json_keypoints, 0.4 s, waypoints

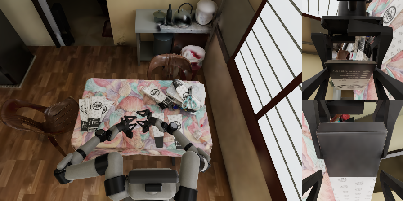R 461 83 208, 33 94 -10, 37 -3 93, 82. L 423 101 225, 50 -84 -21, -37 1 -93, 61. Camera -117 24 1318, 54 -3 -84, -1 -100 2
{"right": {"points": [421.8, -29.2, 220.8, 442.6, 84.8, 161.0, 480.0, 82.1, 256.0]}, "left": {"points": [362.8, 201.5, 249.9, 408.2, 101.3, 187.3, 438.2, 100.6, 262.3]}}

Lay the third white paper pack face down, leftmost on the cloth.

{"right": {"points": [422.7, -28.5, 221.6, 448.8, 85.0, 175.7, 475.0, 83.4, 242.5]}, "left": {"points": [364.1, 202.3, 251.3, 412.2, 101.9, 195.4, 436.9, 101.4, 257.4]}}
